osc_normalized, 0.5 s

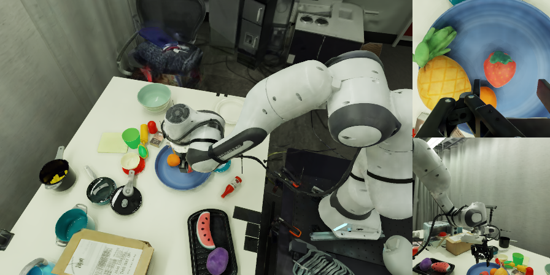R 607 -25 103, 2 -13 -99, -17 98 -13, 69. Camera 403 452 975, 15 -57 -81, -97 -25 0

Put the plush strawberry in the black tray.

[-0.001, -0.010, -0.033, 0.004, -0.007, -0.028, -0.58]
